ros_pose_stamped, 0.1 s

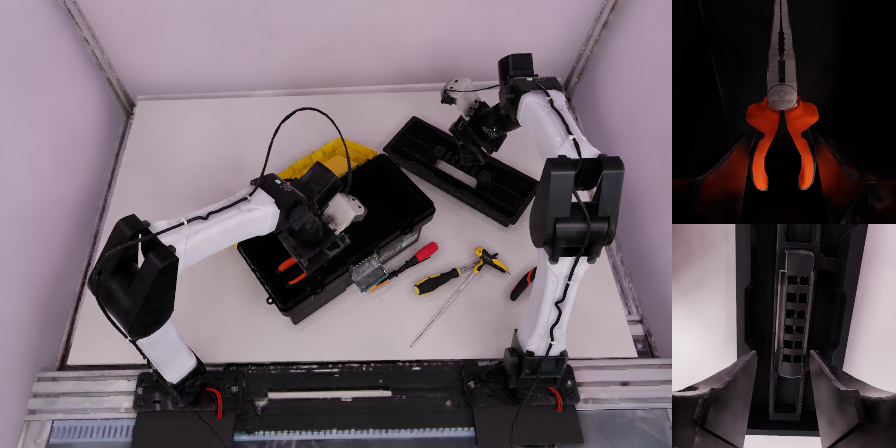R 461 -262 121, 34 43 -84, 83 -56 5, 46. L 232 79 82, 15 -21 -97, -82 -58 1, 52. Camera -199 -9 956, 51 3 -86, -1 -100 -4
right_pose: {position: {x: 0.4613, y: -0.2625, z: 0.1207}, orientation: {x: -0.843, y: -0.455, z: -0.262, w: 0.113}}
right_gripper: {position: 0.0460}
left_pose: {position: {x: 0.2325, y: 0.0791, z: 0.0819}, orientation: {x: 0.880, y: -0.456, z: 0.115, w: 0.063}}
left_gripper: {position: 0.0518}

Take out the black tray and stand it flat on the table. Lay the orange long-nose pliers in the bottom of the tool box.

right_pose: {position: {x: 0.4201, y: -0.2490, z: 0.1584}, orientation: {x: -0.793, y: -0.565, z: -0.218, w: 0.066}}
right_gripper: {position: 0.0466}
left_pose: {position: {x: 0.2363, y: 0.0822, z: 0.0738}, orientation: {x: 0.879, y: -0.461, z: 0.106, w: 0.058}}
left_gripper: {position: 0.0114}
